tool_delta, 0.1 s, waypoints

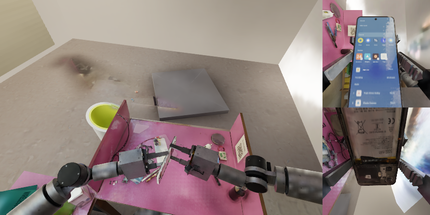R 38 540 275, -91 0 41, 2 -100 4, 76. L 7 541 249, 98 -1 21, -1 -100 -1, 76. Base. Camera 847, -1 73 68, 100 1 0

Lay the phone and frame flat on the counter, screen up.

R499502490501500500502 L500499500500500500460 B500500499
